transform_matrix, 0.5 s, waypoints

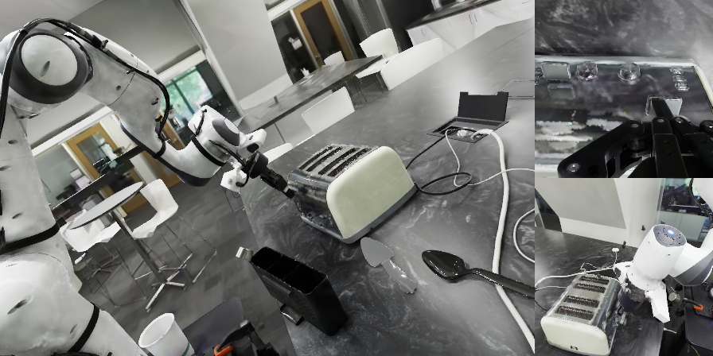R 479 362 145, 31 0 -95, -13 99 -4, 0. Camera 333 -548 505, 12 95 -30, 83 -26 -49
matrix: -0.943 -0.126 0.307 0.479 -0.132 0.991 0.000 0.362 -0.304 -0.040 -0.952 0.145; gripper: 0.000

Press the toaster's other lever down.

matrix: -0.945 -0.116 0.306 0.480 -0.112 0.993 0.032 0.372 -0.308 -0.004 -0.951 0.102
